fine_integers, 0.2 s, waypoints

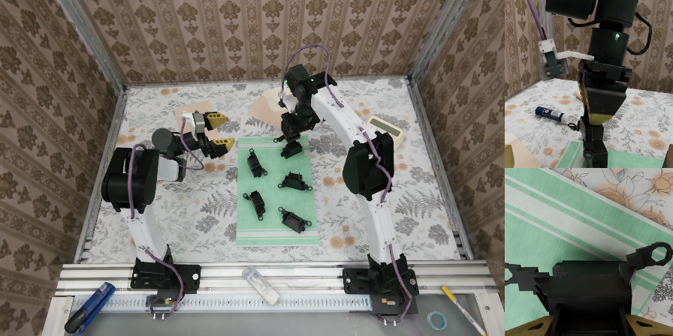R 436 -74 113, 11 18 -98, 47 -88 -11, 31. L 386 128 194, 29 -95 12, -96 -28 4, 77. Camera -146 -2 943, 47 6 -88, 3 -100 -5
43554,-7420,11263,-28992,-7162,-2203,3131,38581,12790,19424,13355,-9473,14526,7727

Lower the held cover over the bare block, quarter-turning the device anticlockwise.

42614,-7704,10379,-29136,-7275,-1409,0,38586,12784,19433,13351,-9477,14530,7791
